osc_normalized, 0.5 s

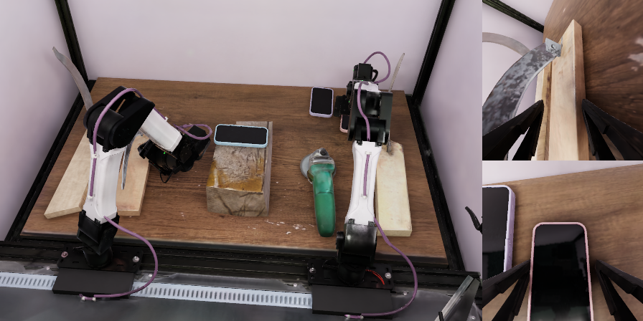R 620 -373 14, 57 -9 -82, -16 -99 0, 87. L 352 259 43, 56 69 -45, 5 -57 -82, 52. Camera -668 -92 1045, 71 5 -70, 8 -100 0

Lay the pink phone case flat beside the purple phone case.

[0.005, -0.001, 0.006, 0.001, 0.004, 0.000, -1.00, 0.000, -0.002, -0.001, 0.000, 0.000, 0.000, -0.19]
